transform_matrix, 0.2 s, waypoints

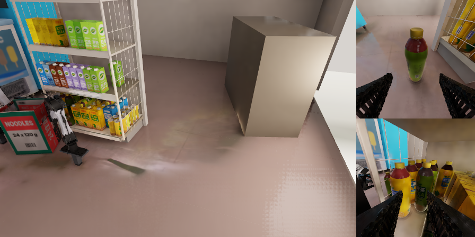R 285 -66 204, 88 48 0, 48 -88 4, 49. L 377 323 69, 90 -23 -38, -25 -97 0, 94. Camera -907 -1571 1074, 80 27 -53, 32 -95 0
right matrix: -0.019 0.478 0.878 0.285 0.030 -0.878 0.478 -0.066 0.999 0.035 0.003 0.204; gripper: 0.049
left matrix: 0.366 -0.251 0.896 0.377 -0.095 -0.968 -0.233 0.323 0.926 0.000 -0.378 0.069; gripper: 0.094

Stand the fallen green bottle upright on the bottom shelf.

right matrix: 0.115 0.381 0.917 0.270 0.056 -0.924 0.377 -0.091 0.992 0.008 -0.128 0.212
left matrix: 0.366 -0.252 0.896 0.377 -0.095 -0.968 -0.233 0.323 0.926 0.000 -0.379 0.069
